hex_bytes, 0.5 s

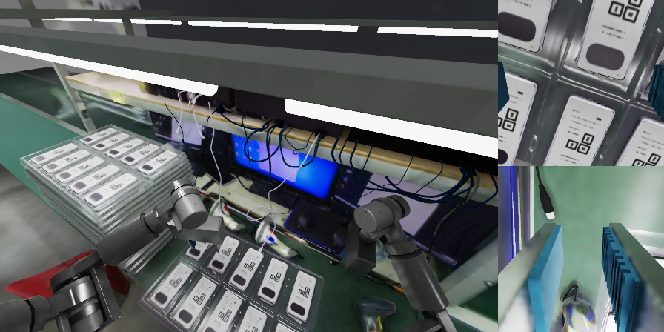R 301 629 336, -5 99 13, -38 11 -92, 21. L -139 607 372, 3 99 16, 99 0 -16, 74. Base. Camera 741, 0 60 80, 100 0 0

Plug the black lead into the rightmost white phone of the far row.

7D079393A80180C803C66800800800800800800000800800800
